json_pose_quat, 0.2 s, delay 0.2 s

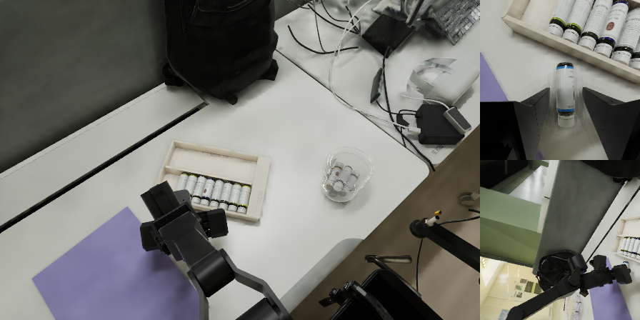R 437 -76 23, 36 -20 -91, -49 -87 0, 43. Camera 155 2 772, 39 -34 -85, -66 -75 0
{"arm": {"position": [0.437, -0.076, 0.023], "rotation": [0.052, 0.945, -0.248, 0.206], "gripper": 0.043}}

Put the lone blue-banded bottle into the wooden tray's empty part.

{"arm": {"position": [0.437, -0.076, 0.017], "rotation": [0.052, 0.945, -0.248, 0.207], "gripper": 0.038}}
